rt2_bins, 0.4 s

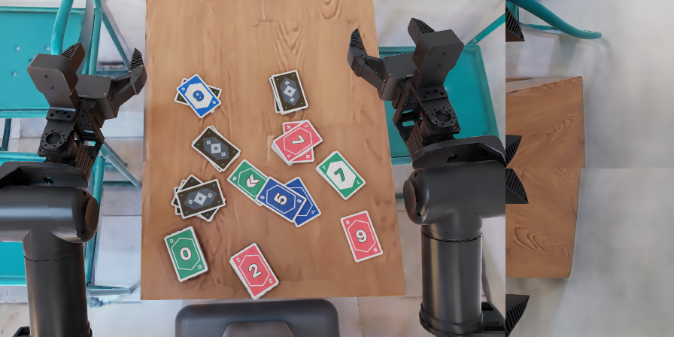R 582 -236 144, 95 14 -27, 15 -99 2, 91. L 578 232 118, 94 -15 -29, -15 -99 1, 94. Camera 189 -1 750, 24 -1 -97, -4 -100 0

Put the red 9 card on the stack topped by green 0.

0 94 132 122 122 161 130 91 128 128 128 128 128 128 0
